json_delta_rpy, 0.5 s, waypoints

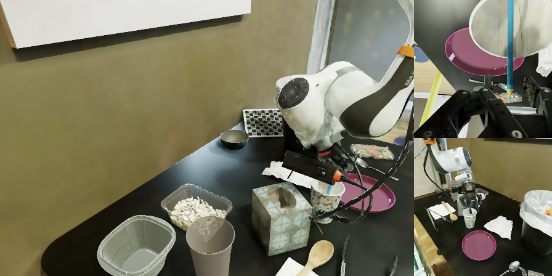R 399 -107 151, -15 -61 -78, 99 -12 -10, 40. Camera 204 600 595, 63 -63 -46, -72 -69 -5

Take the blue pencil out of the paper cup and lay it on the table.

{"arm": {"position": {"x": -0.1, "y": -3.1, "z": -14.0}, "rotation": {"roll": 0.9, "pitch": -0.5, "yaw": 0.1}, "grip": 0.48}}
